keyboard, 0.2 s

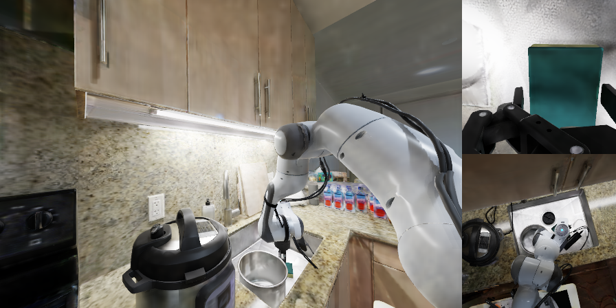R 251 559 746, 6 99 16, -30 17 -94, 75. Camera 436, 0 -1 100, 100 2 0

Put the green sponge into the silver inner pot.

> f3 s3
